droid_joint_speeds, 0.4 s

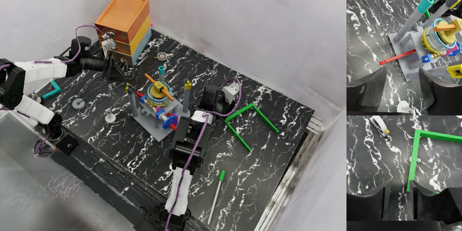R joints 20 116 69 12 26 17, 509 -201 69, 84 -19 -51, -21 -98 2, 37. L joints 5 74 36 8 46 -10, 333 204 160, 66 -68 -33, -49 -72 50, 60. Camera -167 -423 1105, 42 31 -85, 60 -80 1

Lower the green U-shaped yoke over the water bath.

[0.01, 0.02, 0.02, -0.01, 0.03, 0.01, 0.58, 0.00, 0.00, 0.00, 0.00, 0.00, 0.00, 0.34]
